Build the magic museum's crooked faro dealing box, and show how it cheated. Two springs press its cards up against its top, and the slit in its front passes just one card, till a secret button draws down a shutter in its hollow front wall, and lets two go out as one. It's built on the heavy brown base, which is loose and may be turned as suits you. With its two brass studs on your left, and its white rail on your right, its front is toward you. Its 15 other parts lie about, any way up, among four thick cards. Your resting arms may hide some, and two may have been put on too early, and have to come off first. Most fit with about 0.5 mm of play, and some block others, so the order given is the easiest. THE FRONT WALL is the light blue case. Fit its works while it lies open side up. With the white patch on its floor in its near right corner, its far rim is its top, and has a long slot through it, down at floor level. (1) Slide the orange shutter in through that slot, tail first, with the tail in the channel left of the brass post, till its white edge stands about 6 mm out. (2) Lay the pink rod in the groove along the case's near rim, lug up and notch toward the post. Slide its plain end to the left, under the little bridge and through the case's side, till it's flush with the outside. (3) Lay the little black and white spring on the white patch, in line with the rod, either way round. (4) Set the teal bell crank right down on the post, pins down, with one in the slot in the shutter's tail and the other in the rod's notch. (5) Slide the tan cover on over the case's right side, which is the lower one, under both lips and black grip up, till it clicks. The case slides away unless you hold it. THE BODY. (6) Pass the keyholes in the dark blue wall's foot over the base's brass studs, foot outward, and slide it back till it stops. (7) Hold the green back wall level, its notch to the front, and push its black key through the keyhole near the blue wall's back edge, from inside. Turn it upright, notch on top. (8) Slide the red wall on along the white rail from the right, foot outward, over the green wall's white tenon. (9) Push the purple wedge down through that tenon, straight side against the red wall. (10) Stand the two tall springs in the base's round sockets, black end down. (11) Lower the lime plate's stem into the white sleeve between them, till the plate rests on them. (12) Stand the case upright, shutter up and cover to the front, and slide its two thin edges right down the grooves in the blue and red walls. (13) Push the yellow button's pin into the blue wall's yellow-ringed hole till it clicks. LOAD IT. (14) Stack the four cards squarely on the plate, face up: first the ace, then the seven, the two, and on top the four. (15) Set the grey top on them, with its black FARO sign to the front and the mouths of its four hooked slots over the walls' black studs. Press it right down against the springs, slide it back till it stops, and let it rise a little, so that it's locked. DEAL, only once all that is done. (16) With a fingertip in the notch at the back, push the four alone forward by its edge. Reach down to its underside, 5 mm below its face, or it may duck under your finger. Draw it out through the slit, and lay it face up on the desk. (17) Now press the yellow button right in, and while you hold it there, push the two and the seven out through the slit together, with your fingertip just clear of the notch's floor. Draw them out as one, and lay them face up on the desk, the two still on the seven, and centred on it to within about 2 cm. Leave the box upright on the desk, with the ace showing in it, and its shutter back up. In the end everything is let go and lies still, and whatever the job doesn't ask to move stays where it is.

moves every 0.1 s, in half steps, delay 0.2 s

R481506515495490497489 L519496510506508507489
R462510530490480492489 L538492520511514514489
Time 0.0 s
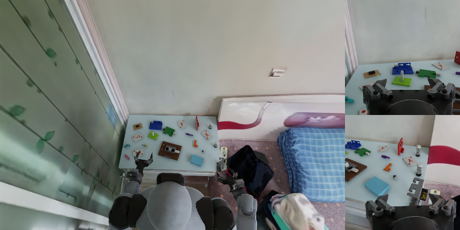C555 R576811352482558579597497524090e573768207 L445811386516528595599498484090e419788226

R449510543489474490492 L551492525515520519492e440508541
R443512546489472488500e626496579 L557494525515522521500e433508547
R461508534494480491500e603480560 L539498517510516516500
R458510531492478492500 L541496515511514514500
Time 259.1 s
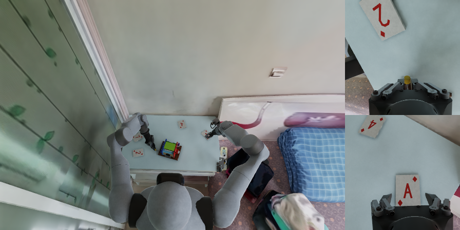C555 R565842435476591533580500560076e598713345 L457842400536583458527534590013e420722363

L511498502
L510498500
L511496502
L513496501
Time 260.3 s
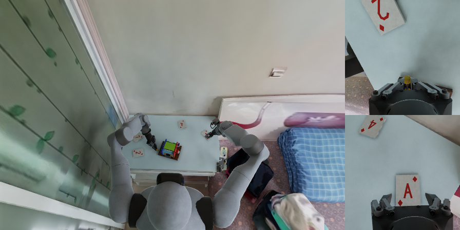C555 R564843435476591533580500560076e598713345 L460841400536584458527534590013e420721364

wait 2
L504500499
L508500498
L510500498
L510498498
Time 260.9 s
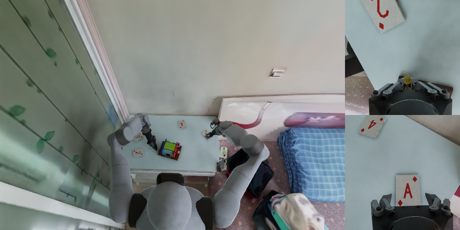C555 R564843435476591533580500560076e598713345 L461841400536583458527534590013e421721364

L510500498
L510500498
L510498498
L510498498
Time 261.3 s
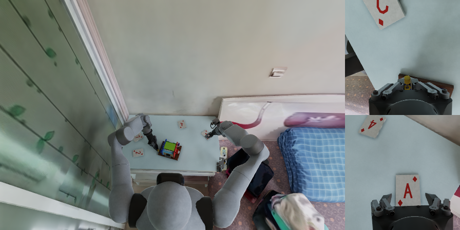C555 R564843435476591533580500560076e598713345 L463841399536584458527534590013e421721364

L510500498
L510500498
L510500498
L510498498
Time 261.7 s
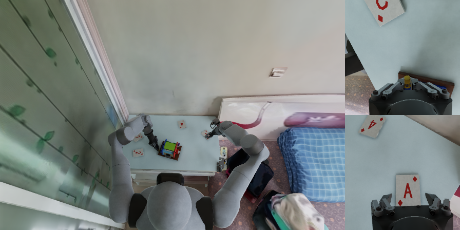C555 R564843435476591533580500560076e598713345 L464841399536583458527534590013e422720364

L506498499e489502498
Le489502498
hold
hold
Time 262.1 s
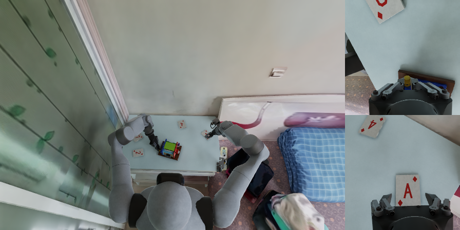C555 R564843435476591533580500560076e598713345 L465841399535584458527534590013e422720364

hold
R499504502 L502500500500500500514
R497508503 L502500500500500500513
R497510505 L502500500500500500510
R498510507
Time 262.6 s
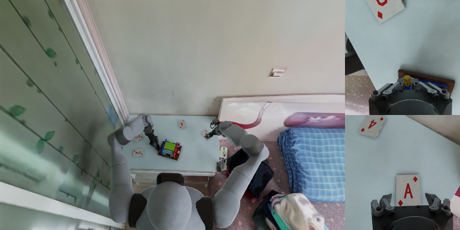C555 R564844435476591532580500561076e597714346 L466841398536583458527534590022e421720364

R498508507
R498508507
R498508507
R498510507
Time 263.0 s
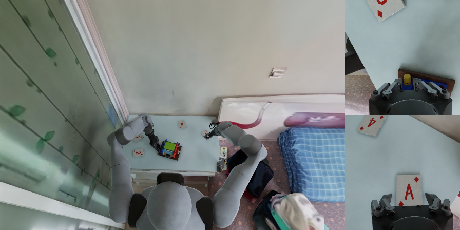C555 R563846436476592532580500561076e596716347 L466841398536583458527534590024e421720364

R498508507
R499508506
R498508507
R499504506500502500470
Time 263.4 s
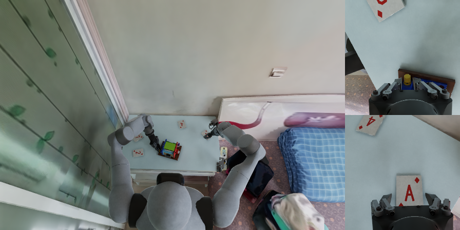C555 R563848436476591532580500561076e595717348 L466841398536584458527534590024e421720364

R501500504500500500470 Le491504498
R503498503500500500480 Le491504498
R502500501500500500488
R502500501502500500488
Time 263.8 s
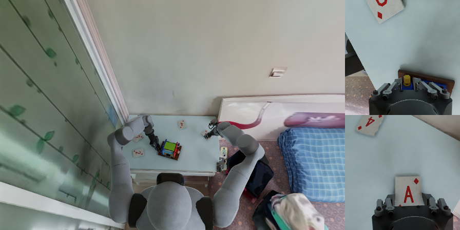C555 R562848437475591532580500560059e595718348 L466841399535584459527533590024e421720364

R502500501502500500488
hold
hold
hold
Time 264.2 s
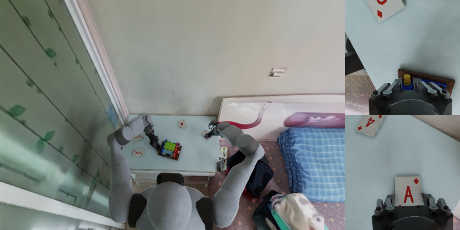C555 R562848437475591533580500560059e595718348 L466841398535584458527534590024e420721364

hold
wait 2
R500474500 L493488506
R498448499 L489476513
R490428502500494500490 L476472528503494503500
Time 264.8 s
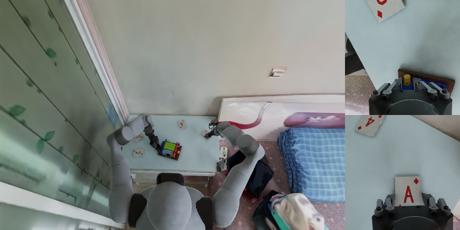C555 R562848436475591532580500560059e595716347 L465841398535583458527534590024e420720363

R481426496500488500490 L468476537506488507500
R480428494500486498490 L463480534506486509500
R471436489500486498490 L460490530507484513540
R457440484500484500490 L457498529508482515540
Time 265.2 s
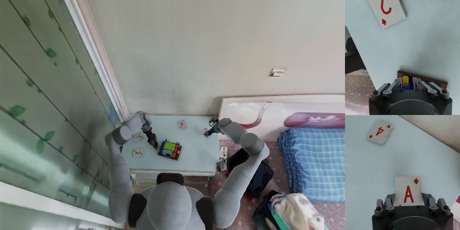C555 R560834435474592530575500566059e597708345 L459836404535586462520533592024e418717363

R452448479500484500490 L459502526505482513540
R447464478500486500490 L459502526505482513521
R436478472500486500490 L458504531507480513510
R431484471500484500490 L457502529507480513500
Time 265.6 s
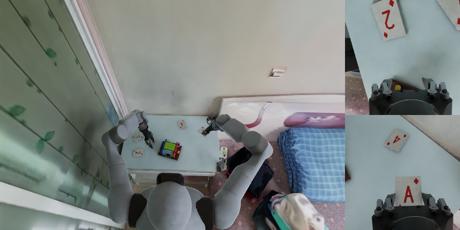C555 R551824431471592527568500573060e596700344 L451837409530590470504530595074e415714362

R429486472500484500490e475474508 L457502527507482513500
R431490471500486502490e474476510 L459500528509482510500
R431496469500486500490 L457500529509480510500
R435498470500486500490 L457502527507480511500
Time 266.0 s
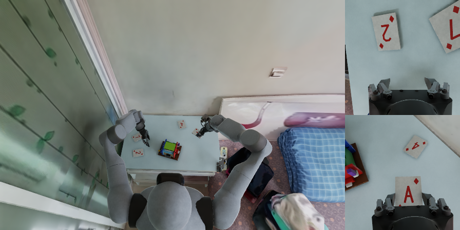C555 R537822425468592524560500580060e593697345 L443838415526594479488525596076e413712361

R429496470500486500490 L459502526507480511500
R432494473502486500490 L457502529509480510500
R429496472500486502490 L457500529509480510500
R431496471500486502490 L457502527509480510500
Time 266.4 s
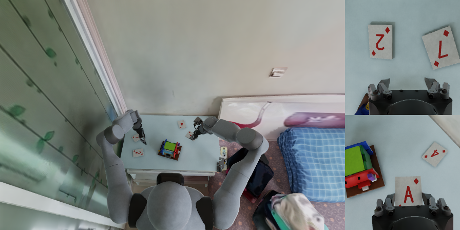C555 R524822419466592521552500585060e589695347 L434839421521597487472518594076e410710360

R431498471500486500490 L459502526509482510500
R429498468500486500490 L457502527509480510500
R431498469500486500490 L459500528510480508500
R432500467500486500490 L459500526510480508500
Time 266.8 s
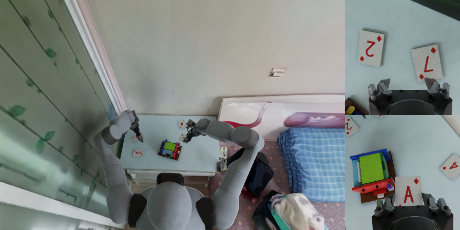C555 R511822413464592518544500590060e584694349 L426840426515599496457510590076e407710358

R433502469500488500490e461492516 L464500523508484508500
R437504470500488500490e462494515 L476498520505488505500
R447502476500488500490 L481498517505490503500
R457500484500492502490 L481500515505490503500
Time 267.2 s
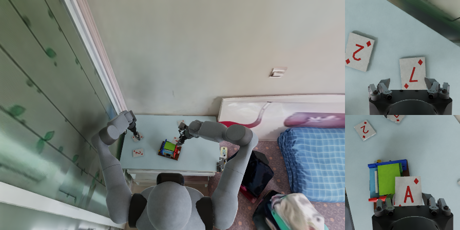C555 R497822406462592514535500594060e577693352 L418840431510599503445503584076e405709358

R475500490 L491502506502494501500
R479502491500496500490 L499500504
R477504491
R477504489500496500490
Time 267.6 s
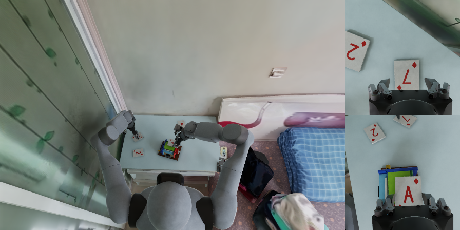C555 R492822404462591513532500595060e574693353 L416840432508600505443501582076e404710357

R482504492500496500490
R484502494
R485502495500496500490
R486502495
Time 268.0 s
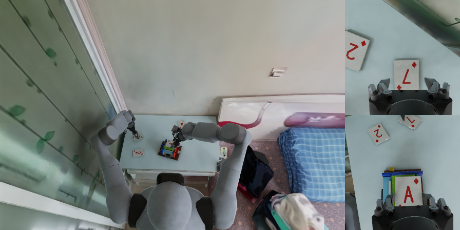C555 R489823402461591512529500596060e572694354 L416840432508600505442501582076e404710357

R485502495
R487502497500498502490e503510503
R491500496e504510501
hold
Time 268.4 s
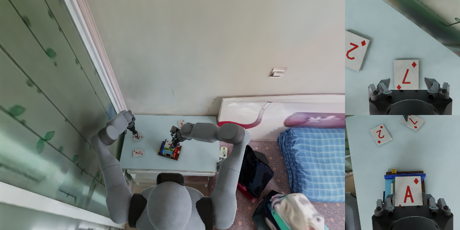C555 R486824401461591512527500596060e571694355 L416840432508600505442501582076e405710357

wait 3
R500504500
R500510500
R500514500
R500514500
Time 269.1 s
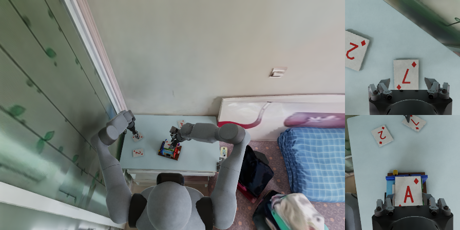C555 R486824401460591511527500596060e572696355 L416840432508600505442501582076e405710357

R500514500
R498514500
R500512502
R500508502
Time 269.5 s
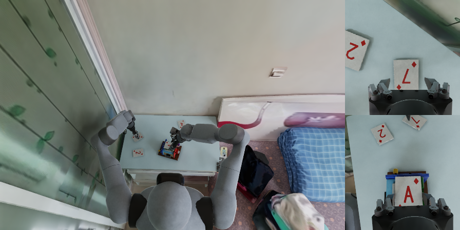C555 R486827401460591511528500596060e571697356 L416840432508600505442501582076e405710357

R500504502
hold
hold
hold
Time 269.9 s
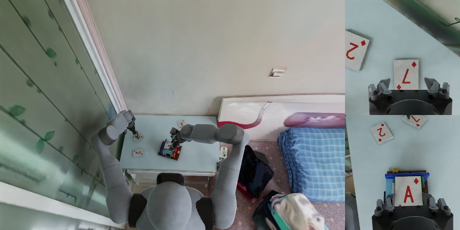C555 R486828401460591511528500596060e571698356 L416840432508600505442501582076e405710357

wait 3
R498500500500500498514 L500506500
R498500500500500498510 L502510500
R500500500500500500506 L502512500
L502512500
L502512500
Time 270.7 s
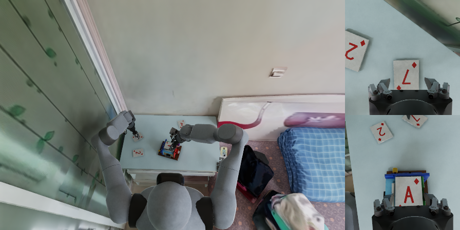C555 R486828401461591511527500596068e570698356 L416842432508600505442501582076e405711358

L502512500
L502512501
Re508508500 L502512501
Re508510500 L502512501
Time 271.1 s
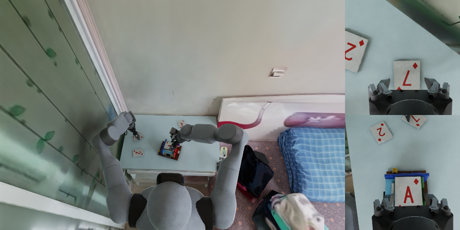C555 R486828401461591511527500596068e571698356 L417844432508600505442501582076e405713358

L502512501
L500510502
L500506500500502500470
L500502500500502500470
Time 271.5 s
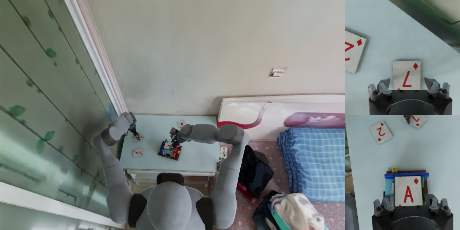C555 R486828401461591511528500596068e571699356 L417847432508600505442501582076e406714359

L500500500500500500479
L500500498500500500488
L500500498500500500488
L500500498500500500488
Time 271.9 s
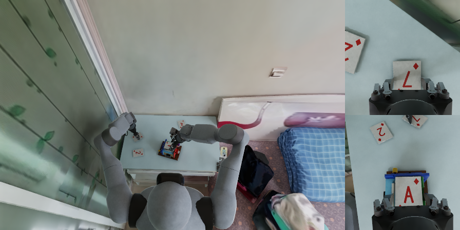C555 R486828401461591511527500596068e572698356 L417847432508600505443500582059e406714358

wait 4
R500484500 L502474500500502500490
R502466500 L504448499500504500490
R511464522500508502500 L516430498500512502490
R522476542502518501500 L524430490500520502490
R527484545504518499500 L530442487500520500490
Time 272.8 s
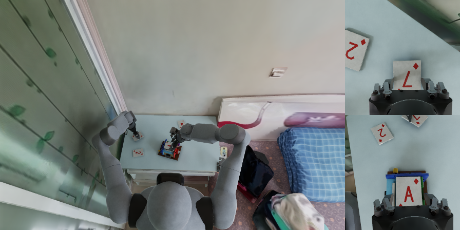C555 R487824402461591512529500596068e573697355 L418839432508600505446500584059e405708357

R522494550504520501508 L539454484500520500490
R523502562505526503508 L552460477498522500490
R527510559502526501506 L556464476498522500490
R524510558502524501500e493510506 L556470478500522500490
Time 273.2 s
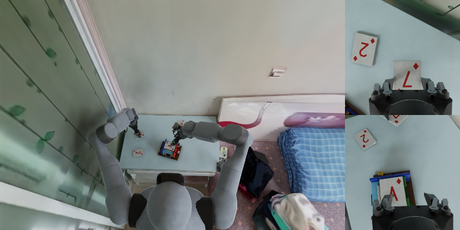C555 R492823413463591521544498590075e575697354 L427829428509600503460501591059e406699356

R523506562504526501500e489510507 L561478473500522500490
R525508562504524501500 L563482473500522500490
R522508558504524501500 L568482474500522500490
R523508562504526501500 L568484475502522500490
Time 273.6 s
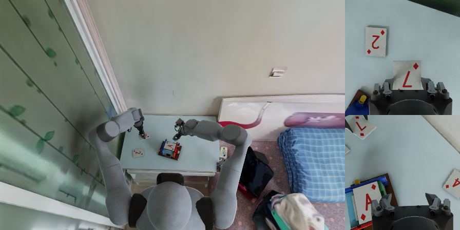C555 R498825425467590529560496580076e575701355 L438824422509600501474501597059e410692355

R518506559503524503500 L568486475502522500490
R521508561505524503500 L568490474500522500490
R523508562505524503500 L570490473500522500490
R518506559505524505500 L568490475500522500490e517494502
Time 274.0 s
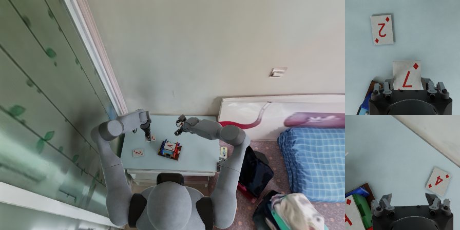C555 R503826437472588538574495567076e574706357 L451822417509600500489501599059e414688355

R518510559508524506500 L566492476500522500490e513498503
R517518554506524507500 L572494473500520498490
R517524547505524505500 L568498467500520498490
R512530542508524506500 L567498472500522500490
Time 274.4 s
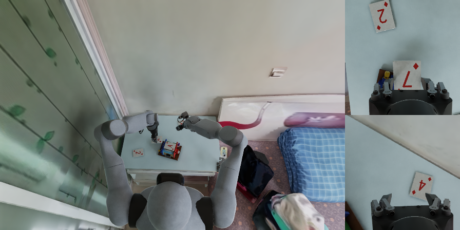C555 R508829449476586546585496553076e573712358 L465821412509600499504501600059e419687356

R506538534506522507500 L560498477500520500490
R506540523503518505500 L555498481500516500490e510510506
R503526520505512505500 L538498485500512500490e495514505
R501520514503510503500e504536499 L537500483500510498490
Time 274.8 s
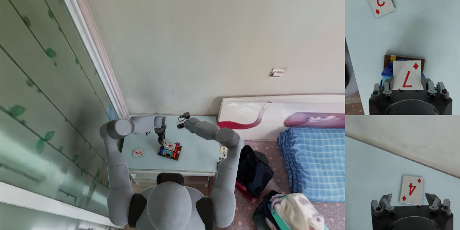C555 R510836456481583553592497539076e572720359 L476820407508600498518500598059e424687357

R500520508503510503500e504536499 L528502487500508498490
R500516508503508503500 L524502490500508500490
R504514507500506502500 L519502493500506500490
R500508508501506504500 L517502494e489518505
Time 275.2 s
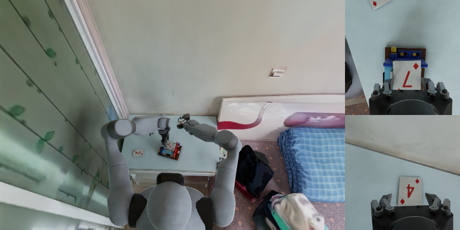C555 R511840458483581556594498533076e572726359 L482821404509600497524501597059e424689358

R495508505 L513502495500504500490e483522506
R497510503502504501500 L517502492
R497508505e503522497 L517500492500504498490
R495510503500504502500e503524497 L513502495500506500490
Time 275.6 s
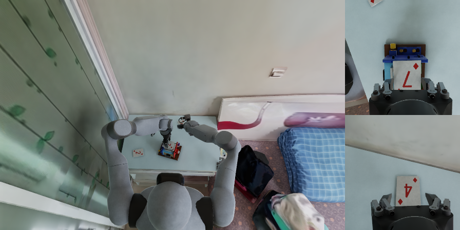C555 R512842459484580557596499529076e571729359 L485821403509600497526500596059e424691359

R501506504 L510502498
R503500503 L506500499e490514502
Le486514501
hold
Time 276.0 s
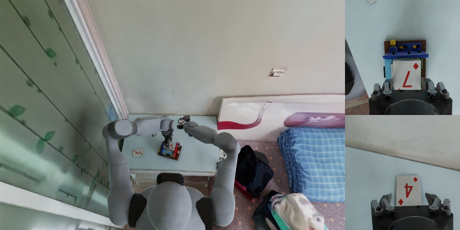C555 R511844459484580558596499528076e572731359 L486821402508600497529500596059e424691359

hold
hold
hold
hold
